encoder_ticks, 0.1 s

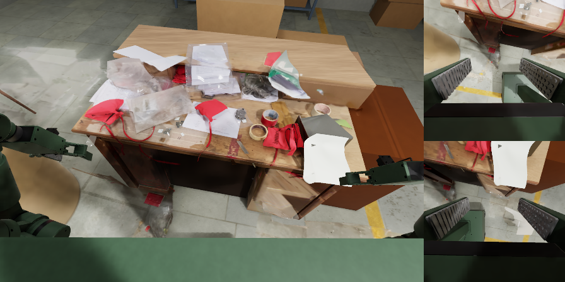R joints 123 -85 72 135 15 -146 -152, 372 -437 287, 32 -1 -95, 0 -100 1, 85. L joints -111 -87 108 -138 -6 140 -24, 449 432 290, 29 -1 -96, 1 -100 1, 85. Torso joints 319. Base. Head 0 54. Camera 115 0 849, 59 0 -81, 0 -100 1
3449,1076,2867,3579,2215,384,324,85,791,1053,3279,479,1976,3643,1777,85,319,0,0,2048,2048,2665

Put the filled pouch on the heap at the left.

3448,1076,2867,3579,2215,384,324,85,791,1053,3279,479,1976,3643,1777,85,319,9,3,2046,2048,2665
